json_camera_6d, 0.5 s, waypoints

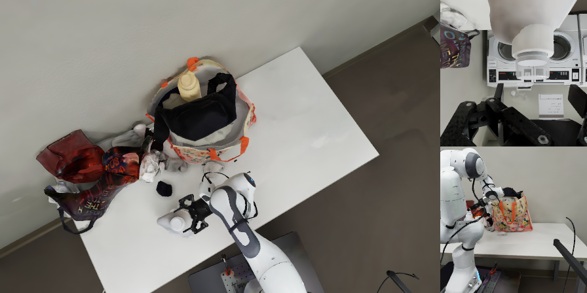R -160 299 1237, -78 52 34, 46 85 -24, 82. Camera 1599, 0 -26 -97
{"arm": {"position": [-0.160, 0.299, 1.237], "rotation": [0.418, 0.030, 0.908, 0.464, 0.852, -0.242], "gripper": 0.082}}

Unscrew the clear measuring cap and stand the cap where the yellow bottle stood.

{"arm": {"position": [-0.166, 0.306, 1.259], "rotation": [-0.183, 0.346, 0.920, 0.466, 0.855, -0.229], "gripper": 0.083}}
